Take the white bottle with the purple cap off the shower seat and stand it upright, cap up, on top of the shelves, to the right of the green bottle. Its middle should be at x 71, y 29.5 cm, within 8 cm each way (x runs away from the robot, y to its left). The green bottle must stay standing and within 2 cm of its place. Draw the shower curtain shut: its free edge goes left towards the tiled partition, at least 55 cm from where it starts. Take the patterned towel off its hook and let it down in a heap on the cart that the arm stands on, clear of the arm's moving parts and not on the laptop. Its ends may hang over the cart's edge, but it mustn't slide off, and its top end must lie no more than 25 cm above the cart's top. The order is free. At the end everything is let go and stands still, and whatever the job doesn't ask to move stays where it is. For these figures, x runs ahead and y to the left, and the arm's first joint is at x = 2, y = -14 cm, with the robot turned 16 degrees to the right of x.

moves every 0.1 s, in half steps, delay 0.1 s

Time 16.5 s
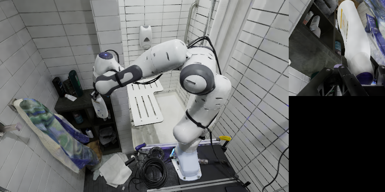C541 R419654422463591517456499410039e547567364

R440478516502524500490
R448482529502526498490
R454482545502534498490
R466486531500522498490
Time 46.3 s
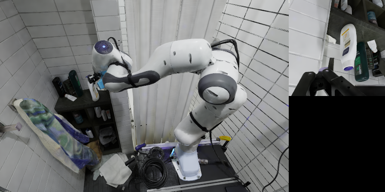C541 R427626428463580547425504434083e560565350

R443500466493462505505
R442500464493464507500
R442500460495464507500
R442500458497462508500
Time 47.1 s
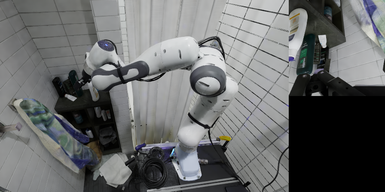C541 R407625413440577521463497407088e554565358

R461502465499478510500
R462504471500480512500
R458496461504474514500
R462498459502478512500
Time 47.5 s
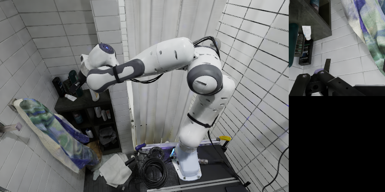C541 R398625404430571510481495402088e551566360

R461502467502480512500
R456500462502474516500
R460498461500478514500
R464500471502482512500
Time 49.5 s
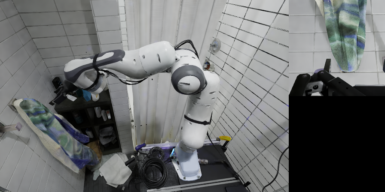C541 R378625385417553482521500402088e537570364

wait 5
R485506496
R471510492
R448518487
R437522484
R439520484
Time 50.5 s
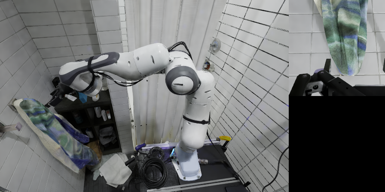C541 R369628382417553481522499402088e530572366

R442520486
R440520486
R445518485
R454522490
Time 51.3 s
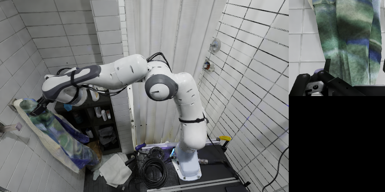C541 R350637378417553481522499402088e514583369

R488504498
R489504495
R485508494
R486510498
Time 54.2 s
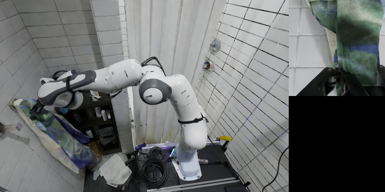C541 R347640377417553482521500402035e511585369

R552456511
R574442512
R591436518
R599426517
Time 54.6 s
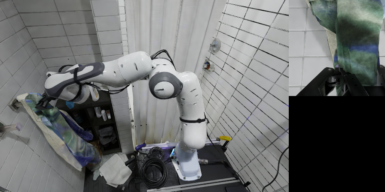C541 R361629380417553482521500402035e523577367

R595422513500496500490
R585418504498492500490
R581416503498488500490
R576406497500486502490
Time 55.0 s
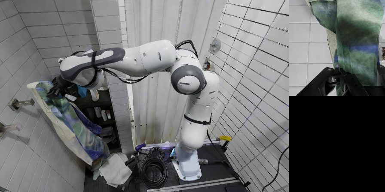C541 R379612382418553478526500403035e541568363

R572404496500484502490
R570406494500484500490
R570406496498484500490
R570404494498484500490
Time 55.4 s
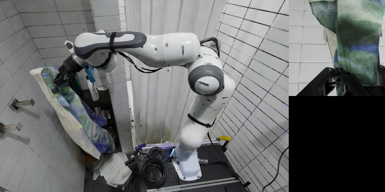C541 R394593381420552469536500407034e555565359

R570402492498484500490
R570404496500484500490
R570404496500484500490
R574406492500482500490
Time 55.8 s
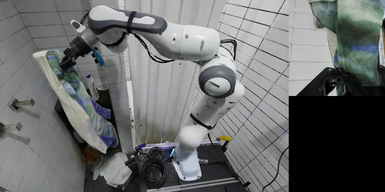C541 R408573380424551459547500412034e563565356

R575408490498482500490
R579410487498482502490
R581414487498482502490
R584418480500480502490
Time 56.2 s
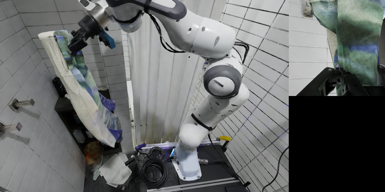C541 R424555377430551450558500419034e568565355

R588420478500478500490
R591426475498478500490
R593430473498478500490
R581446475498480500490
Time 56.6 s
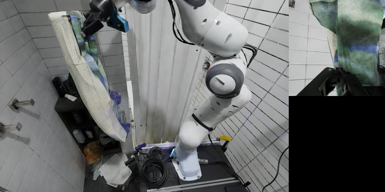C541 R443541372439551439570500429034e571565356

R567456475498482502490
R558464478498486502490
R540474484500490500490
R546474484500490500490
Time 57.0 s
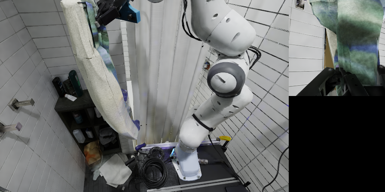C541 R456534367445550433577500437034e574565356

R552474479498486500490
R565470475498484502490
R548476483500490502490
R546480480500490500490
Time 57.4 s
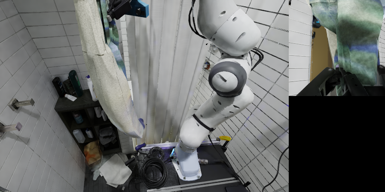C541 R467530363451550429583500444034e576566357

R553480474498486500490
R569476470498482500490
R550480481498490502490
R546484480498490500490
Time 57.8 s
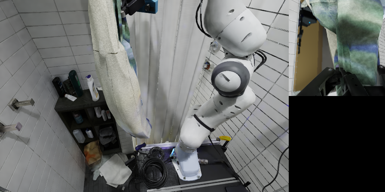C541 R478527358459550424588500452034e578566356

R553484473498486500490
R570482468500482500490
R548484481500490500490
R544486480498490500490
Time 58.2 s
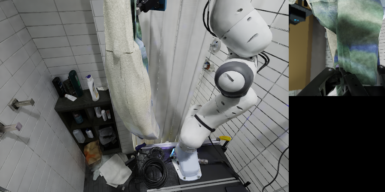C541 R489524353466551421592500460034e581567356

R553484474498486500490
R570480468498484500490
R550484479500490502490
R546486480498488500490
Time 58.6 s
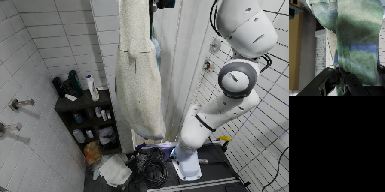C541 R500522348473550418595500469034e584567356

R553486476498486500490
R565482473498484500490
R550484479500490502490
R538488483500492500490
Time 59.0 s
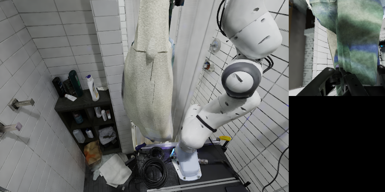C541 R511520343481550416598500479034e586568356

R532488485498492500490
R536488485498492500490
R531488488498494500490
R523492491500494500490
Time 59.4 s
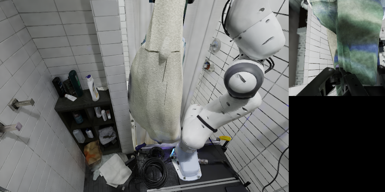C541 R517518340486550415599500484034e588568357

R517492492
R515492494498496500490
R515492494
R515494494498496500490
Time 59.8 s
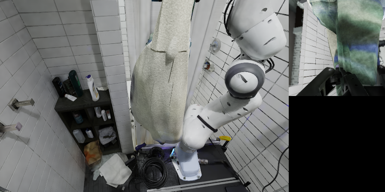C541 R519518339488550414599500486034e589569357

R517494494
R513494494
R506494497
R502496500
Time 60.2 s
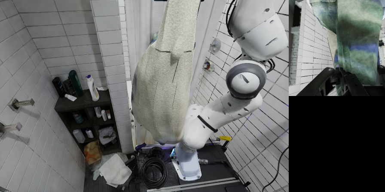C541 R521517338489550414599500487034e590569357

R502496500
R502496500
R502496500
hold
hold
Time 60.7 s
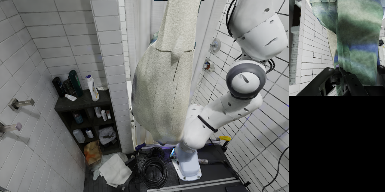C541 R522517338489550414599500488034e591569356

hold
R501520494500496500490
R502544486500492500490
R501568482500490500490
R501572480500492500490
R501572480500492500490
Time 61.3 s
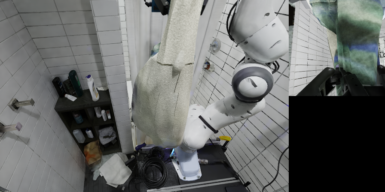C541 R522528334495549413600500494034e595571353

R500550486
R499554490502496502490
R501562492502496502490
R500578486502494500490
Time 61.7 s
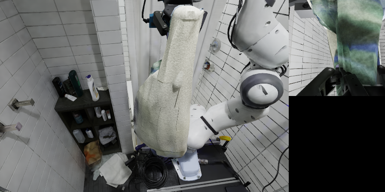C541 R523539332499550414600500499034e600574349

R499554490
R499552494502498502490
R500560498504498501490
R499580496504496501490
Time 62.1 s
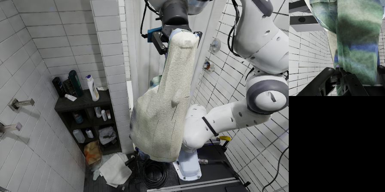C541 R523551330501551414600500501034e605577346

R497554496
R500552500502498502490
R500560502504498501490
R498582502506498499490
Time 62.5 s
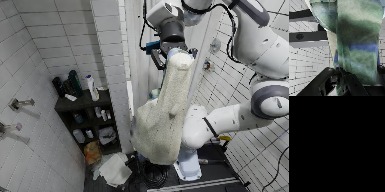C541 R523563330503552415600500504034e609580343

R498554500
R500550502504500501490
R501560504506498501490
R499582504506498499490
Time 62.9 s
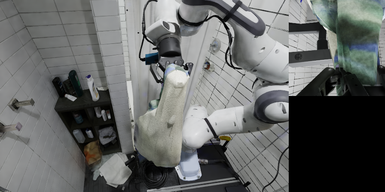C541 R522575330504555417600500505034e611583341

R496554503
R499550504506500499490
R501560506508498499490
R499580504510498499490
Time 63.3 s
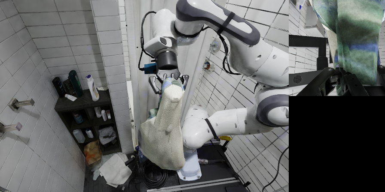C541 R522587331505558419600498505034e613585339

R499556504
R501552504508498499490
R501560508510498497490
R497582508511498494490
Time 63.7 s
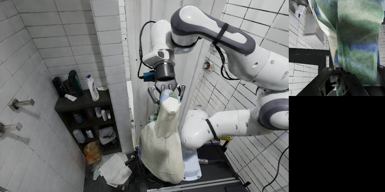C541 R521599332507562422600496506034e615587337

R499556504508498497490
R501550506510498497490
R501560508513500494490
R497580510513498494490
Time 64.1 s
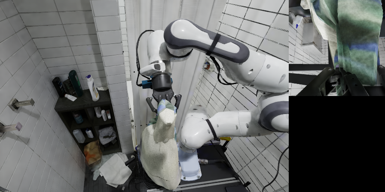C541 R520611333510567426599492506034e615587336

R499556506508498497490
R501550508510498497490
R501560510513498494490
R499580508515498492490
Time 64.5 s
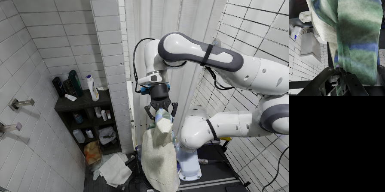C541 R520623334513572432599488506034e615588335

R499556506507498495490
R503552508510498497490
R501562510513498494490
R501582506517496492490
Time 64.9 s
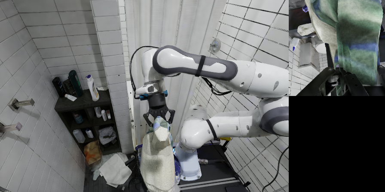C541 R519634335516576437599484506034e615588334

R500558502511496494490
R501550504511496494490
R503558504515494494490
R503580504521494491490
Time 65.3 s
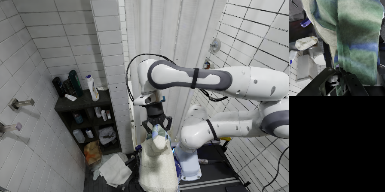C541 R518647335521581446598479506034e614588333

R502556502513496494490
R504550501515496494490
R504558499519494491490
R504580497525492489490
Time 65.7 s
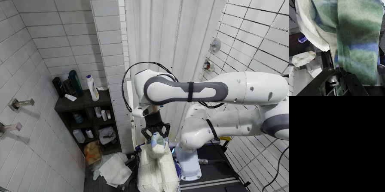C541 R519659335526586457596474506034e613587332

R502578498525492489490
R501572496525490490490
R505564495523490491490
R505564495523492493490e478490487
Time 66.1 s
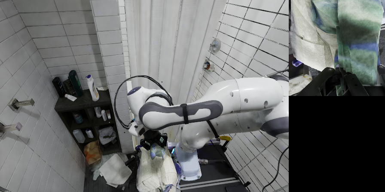C541 R519674334534591475594466507034e609584332

R504568497525492490490e470486484
R503562495523492493490
R503562495521492493490
R504564497525490492490
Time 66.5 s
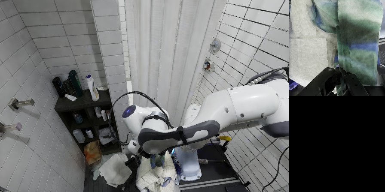C541 R519686333539592491592461506034e603581331

R506556497523490493490
R502550498521490493490
R500544502522490495490
R502550500523488495490
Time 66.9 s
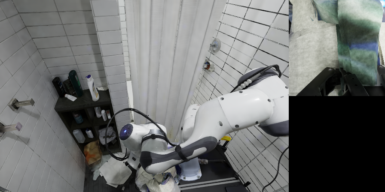C541 R519698331542590510590457506034e595577330

R502530502514494496490
R503522506510496497490
R505522505512494496490
R506526501514492496490
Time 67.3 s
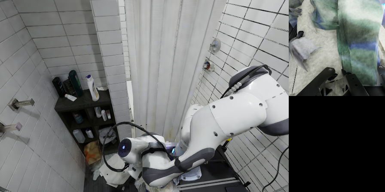C541 R519703331542588520590456505034e588575329

R506524501510494497490
R501518506508496497490
R501516508508496497490
R503514504508496497490
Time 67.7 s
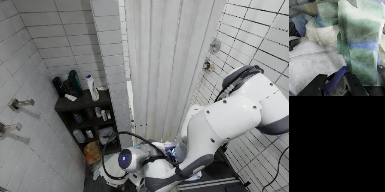C541 R520707330543587526589455505034e583574328

R503516504508496497490
R505512505506496497490
R506508503e489502491
R508506503
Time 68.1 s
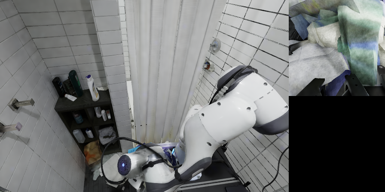C541 R519708330542586529589454505034e580573327

R508506503
R508504503
R508504503
R508504503
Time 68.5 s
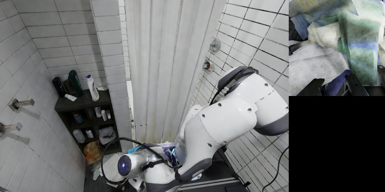C541 R519709331542586530589455505034e581573327

R508504503
R508504503
R508504503
R508504503
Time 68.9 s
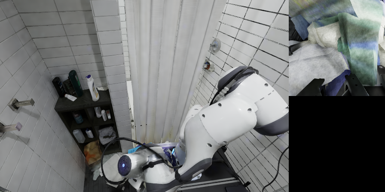C541 R519709331542586530589455505034e581573327

R508504503499498496540
R508504503499498496540
R508504503499500496540
R508504501499500496537
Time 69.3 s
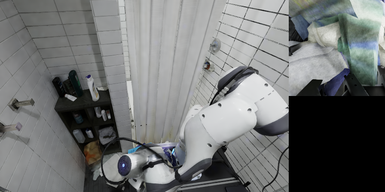C541 R519709331542586530589454505039e581573327

R508504501499500496535
R508504501499498496535
R508504501500498498534
R508502501500498498534
R506502501500498498534
R508504501499500496534
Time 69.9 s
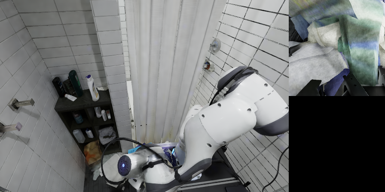C541 R519709331542586530589454505041e580573327

R508504503499500496534
R497484494499500496534
R486464488500498498534
R467426493498502500534
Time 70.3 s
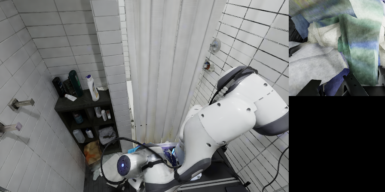C541 R517706328543586529589454505041e582574327

R458404506498504500534
R460408546488512502533
R466428575483518506531
R478452592483518506521
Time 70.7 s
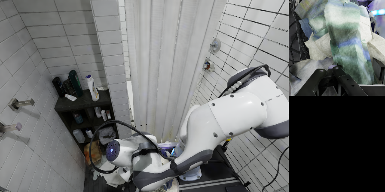C541 R508688335541590517591459499073e587575326

R486466575487514506500
R490472558490510503500
R494480547492506501500
R497484539494506501500
